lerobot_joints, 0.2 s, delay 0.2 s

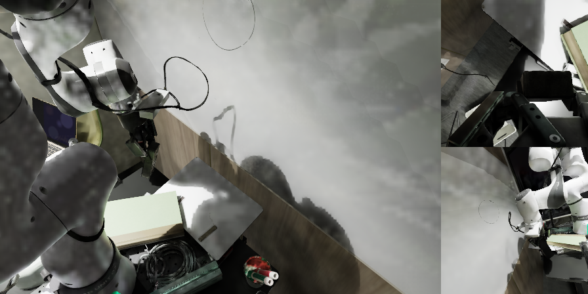R joints 103 -4 -60 -153 -27 138 -62, 296 220 145, 6 -29 -95, -80 -58 13, 50. Camera 31 -362 757, 50 51 -70, 71 -70 0
{"j1.pos": 102.7, "j2.pos": -3.7, "j3.pos": -60.1, "j4.pos": -153.2, "j5.pos": -27.0, "j6.pos": 138.5, "j7.pos": -61.8, "grip.pos": 56}

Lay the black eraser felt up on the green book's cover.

{"j1.pos": 101.6, "j2.pos": -21.3, "j3.pos": -71.6, "j4.pos": -153.7, "j5.pos": -25.7, "j6.pos": 132.5, "j7.pos": -87.2, "grip.pos": 11}
